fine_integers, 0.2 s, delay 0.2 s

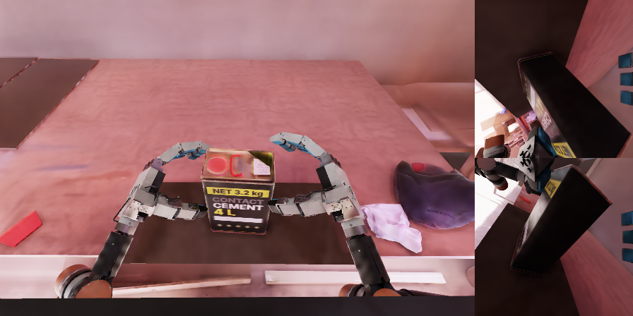R 436 -101 212, 11 82 -55, -96 23 15, 139, tips -101 -35 149, -161 -197 129, -134 -217 126, -104 -235 124. L 445 93 173, 4 -81 -58, 99 11 -10, 140, tips -104 37 147, -154 200 130, -124 217 129, -92 231 129. Base. Head 0 47. Camera 128 1 642, 68 -1 -73, -1 -100 1
43594,-10079,21218,-13624,18653,8927,13902,-10078,-3459,14931,-16108,-19692,12944,-13370,-21750,12565,-10440,-23546,12383,44531,9263,17293,15192,17862,-8872,13957,-10416,3658,14688,-15360,19963,13042,-12400,21695,12895,-9250,23082,12862,0,0,0,-3,8195

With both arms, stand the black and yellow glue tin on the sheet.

43658,-11541,21244,-13620,18659,8930,14159,-10079,-3461,14930,-16084,-19660,12966,-13347,-21717,12588,-10418,-23512,12405,44554,10665,17309,15213,17873,-8889,14177,-10371,3662,14689,-15314,19894,13084,-12375,21656,12919,-9218,23026,12891,1,0,-3,3,8173
